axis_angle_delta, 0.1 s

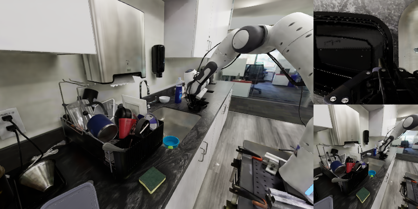R 578 -449 38, -6 -34 -94, 9 93 -34, 9. Camera 247 570 441, 54 -77 -34, -82 -58 0

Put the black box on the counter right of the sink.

position: 0.3 0.0 -0.5; rotation: -0.07 -0.98 0.18 1.0; gripper: 0.0
